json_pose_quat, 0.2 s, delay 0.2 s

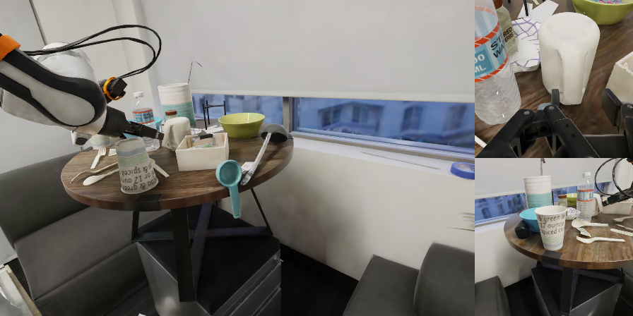R 490 19 77, 87 -2 -50, -2 -100 0, 48. Camera 82 -606 271, 73 57 -38, 59 -81 -7
{"arm": {"position": [0.490, 0.019, 0.077], "rotation": [0.004, 0.866, -0.009, 0.500], "gripper": 0.048}}

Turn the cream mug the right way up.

{"arm": {"position": [0.489, 0.022, 0.073], "rotation": [0.003, 0.869, -0.007, 0.495]}}
